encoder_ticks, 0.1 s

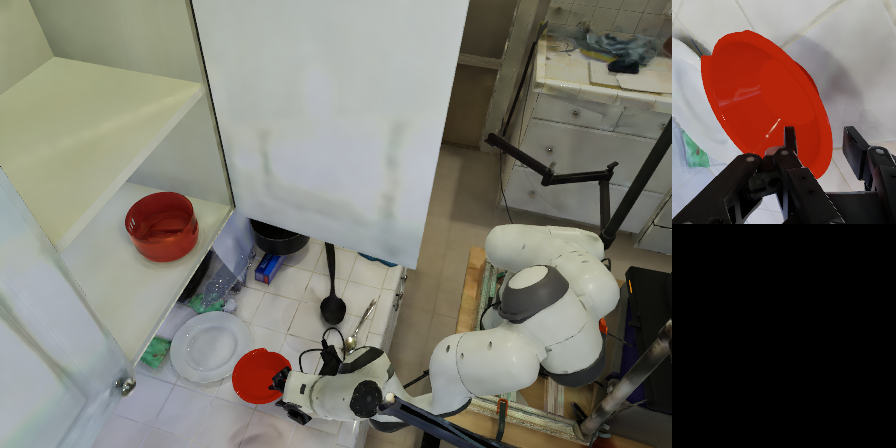R joints -78 -57 125 -123 7 175 7, 521 398 49, 68 -14 -72, -58 51 -64, 35. Camera 229 827 1214, 21 -64 -74, -95 -31 0
1155,1402,3466,650,2132,4035,2133,35

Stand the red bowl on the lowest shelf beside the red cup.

1124,1377,3484,678,2131,4050,2131,35
